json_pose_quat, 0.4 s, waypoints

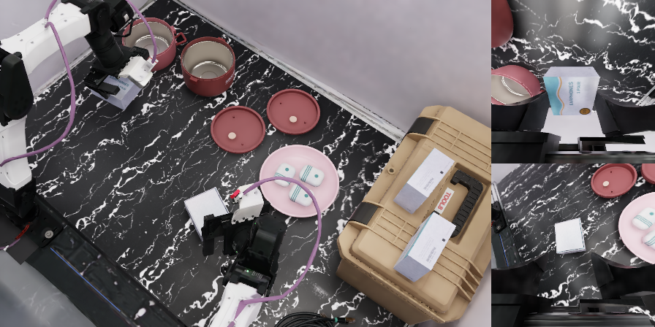R 261 -108 99, 35 81 -47, 84 -50 -22, 92. L 373 342 113, 5 -29 -96, -99 -16 0, 88. Camera -17 -356 1131, 37 27 -89, 63 -77 3
{"right": {"position": [0.261, -0.108, 0.099], "rotation": [0.334, -0.771, -0.375, -0.392], "gripper": 0.092}, "left": {"position": [0.373, 0.342, 0.113], "rotation": [0.097, 0.752, -0.642, 0.113], "gripper": 0.088}}

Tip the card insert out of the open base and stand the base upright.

{"right": {"position": [0.279, -0.081, 0.099], "rotation": [0.357, -0.731, -0.389, -0.432]}, "left": {"position": [0.379, 0.364, 0.112], "rotation": [0.102, 0.749, -0.645, 0.112], "gripper": 0.083}}
